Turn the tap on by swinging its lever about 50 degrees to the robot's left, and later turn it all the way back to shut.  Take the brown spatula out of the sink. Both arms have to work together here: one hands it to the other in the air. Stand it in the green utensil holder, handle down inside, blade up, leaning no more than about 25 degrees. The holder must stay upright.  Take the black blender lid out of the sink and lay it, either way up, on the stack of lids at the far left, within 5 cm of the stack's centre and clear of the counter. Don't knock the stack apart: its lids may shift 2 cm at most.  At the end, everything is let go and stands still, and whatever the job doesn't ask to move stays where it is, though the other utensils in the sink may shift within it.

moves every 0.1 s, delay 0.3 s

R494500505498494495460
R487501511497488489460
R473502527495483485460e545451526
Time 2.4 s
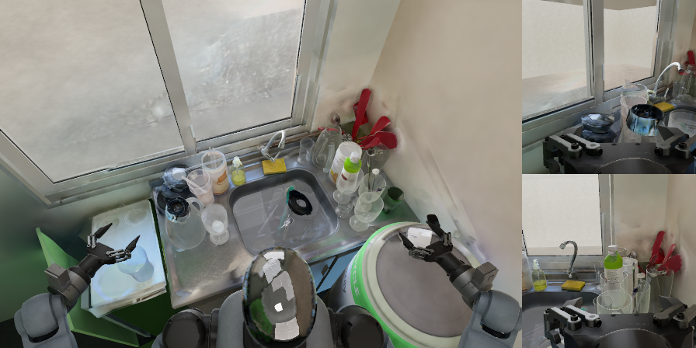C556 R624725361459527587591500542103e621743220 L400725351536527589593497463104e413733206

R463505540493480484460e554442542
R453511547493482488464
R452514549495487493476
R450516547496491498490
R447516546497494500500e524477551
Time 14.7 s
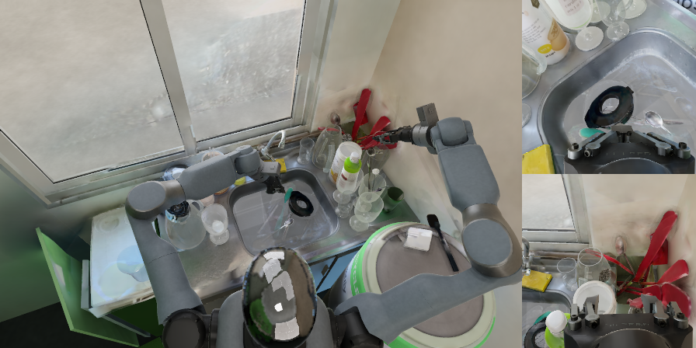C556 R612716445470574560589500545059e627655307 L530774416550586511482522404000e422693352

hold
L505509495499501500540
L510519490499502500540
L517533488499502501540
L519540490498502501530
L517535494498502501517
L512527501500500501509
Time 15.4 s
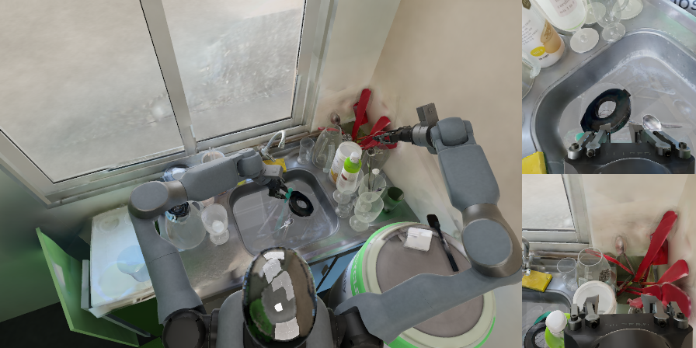C556 R612716445470574560589500545059e627655307 L533779414550586509480522405033e424695353

L506513504
L501506501
L499501503
L499500502
L499500502
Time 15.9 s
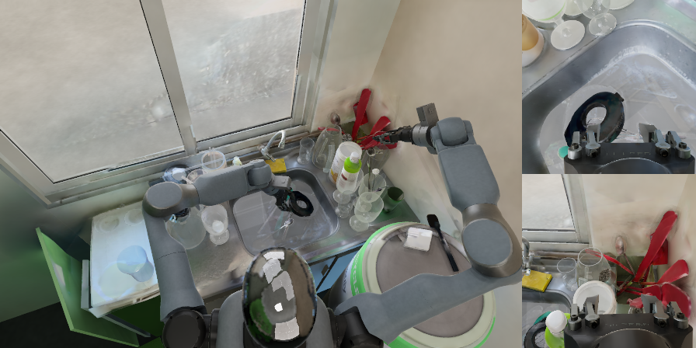C556 R612716445470574560589500545059e627655307 L540792412550587507478520405056e430701357

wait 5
L507512501
L513523501500500499500
L517531498
L516531500499500498500
L515525501
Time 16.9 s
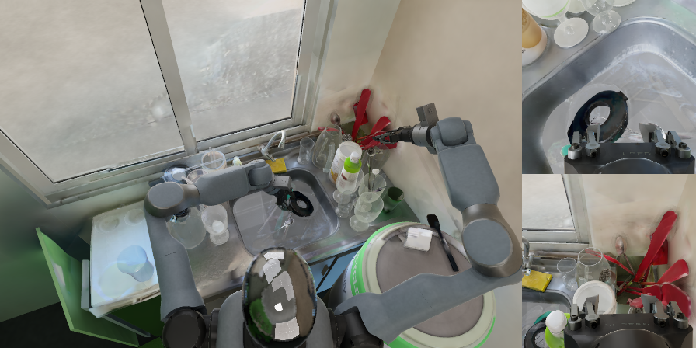C556 R612716445470574560589500545059e627655307 L542794413550586508478521405056e431702357

L511522501
L511517501
L510516500
L508512501
L506509501
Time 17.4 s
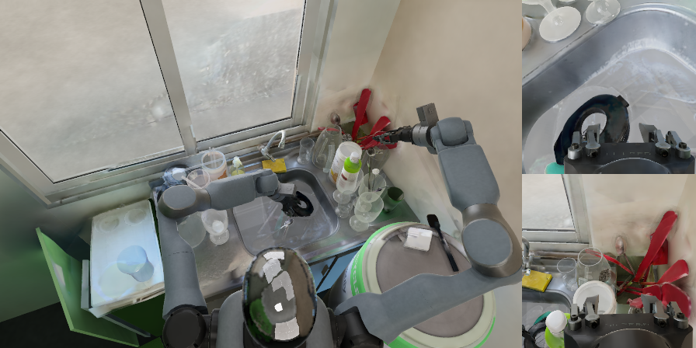C556 R612716445470574560589500545059e627655307 L549807413551586507479521405056e438711360

L503505501500501500460
L501503499500501500460
L500501499500500500460e498505499
L500501498500500500464e497505499
L500501498499500500464
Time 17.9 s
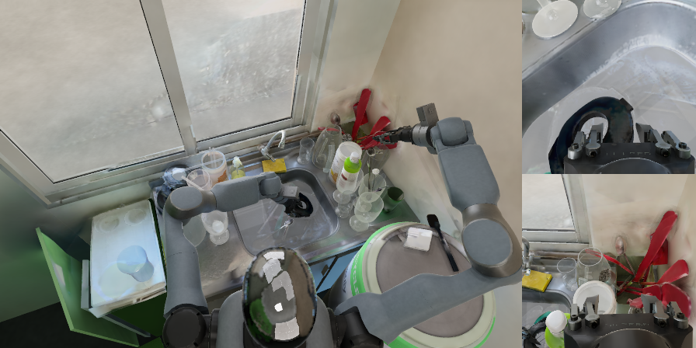C556 R612716445470574560589500545059e627655307 L551811414551586507478521405042e441714361

L500500498499500500464
hold
hold
hold
hold
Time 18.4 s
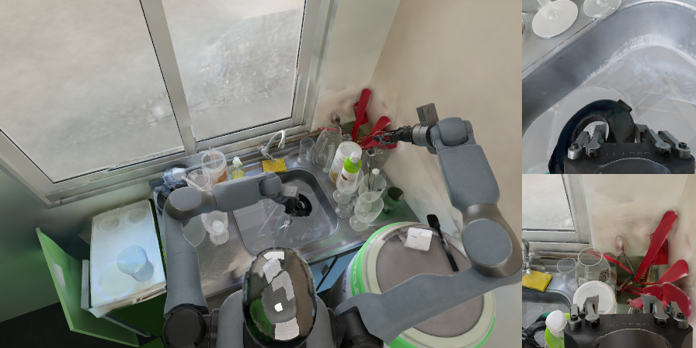C556 R612716445470574560589500545059e627655307 L551812414551586507478521405038e441714361

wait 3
L500490500
L500481500
L499465501
L496457502
L484447504503500499490
L472441504503499498490
L462439506503498498490
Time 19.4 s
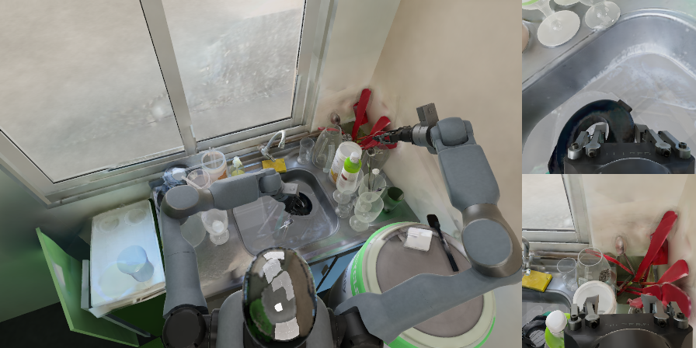C556 R612716445470574560589500545059e627655307 L550804413551586506478520404038e438710360

L460441505504499499490
L457444504504498499490
L455446505505498498490
L452448505505498498490
L452449505505497498490
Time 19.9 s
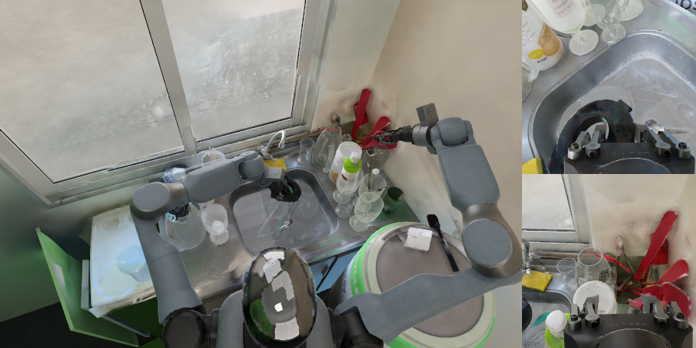C556 R612716445470574560589500545059e627655307 L533776414552585511481524405038e422696352

L451449505505497498490
L450451505505497498490e470483464
L447453505505496498490e471487463
L444456504505496498490
L441461504505496498490
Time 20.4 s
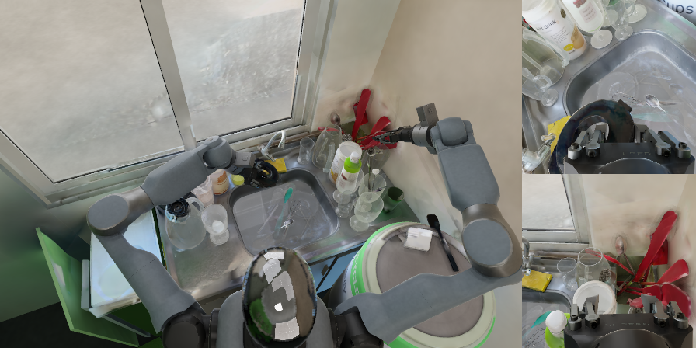C556 R612716445470574560589500545059e627655307 L507752416553582519486531406038e403687335

L440464504505495498490
L437469505505494498490
L435471505505494497490
L433475504504494497490
L432476503504494497490
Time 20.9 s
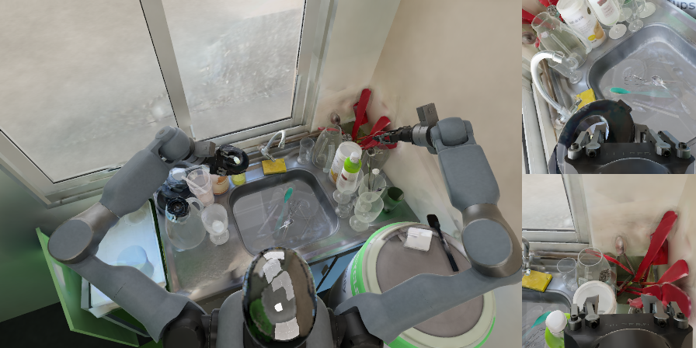C556 R612716445470574560589500545059e627655307 L478733416554579529494538408038e390686317

L432479502504493497490
L430482502505493497490
L429487501505493497490
L429491500504493497490
L431504498503493497490
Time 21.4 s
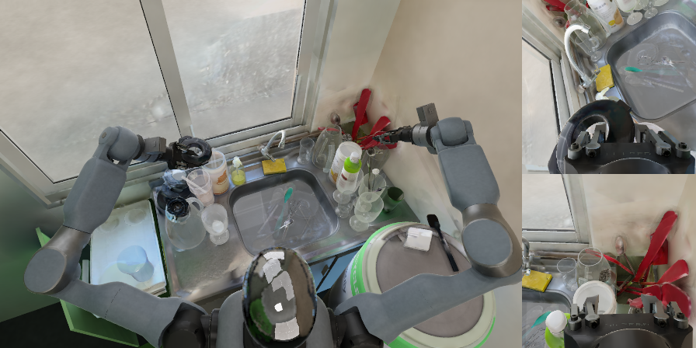C556 R612716445470574560589500545059e627655307 L444722416554575539505544410038e381692301

L433516498503493498490
L456539502500496498490
L480555507498498498490
L510559512498500498490
L528552514498502498490
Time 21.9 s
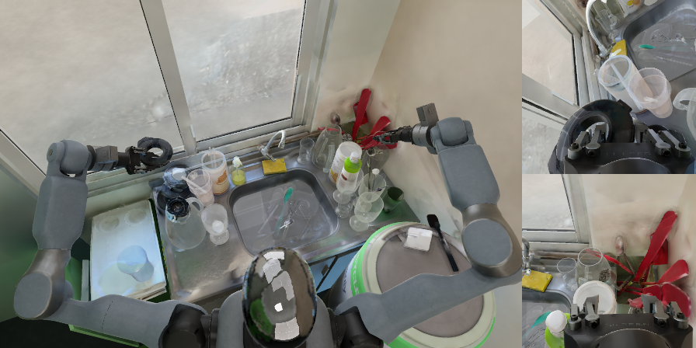C556 R612716445470574560589500545059e627655307 L411725414552570549516548414038e377699291

L529542507499503499490
L516535501
L504519499
L502506500
L501497502
